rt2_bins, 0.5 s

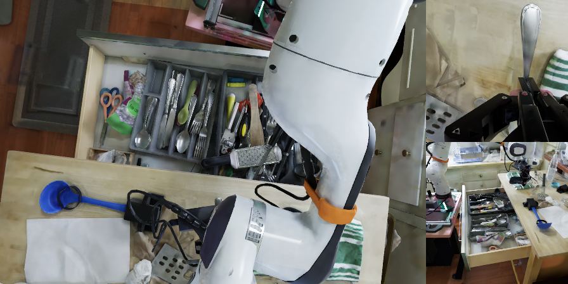R 665 -13 73, -1 0 -100, -42 91 1, 6. Camera 477 -90 751, -3 -1 -100, -28 96 -1

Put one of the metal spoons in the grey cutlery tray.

0 121 123 128 128 128 125 255
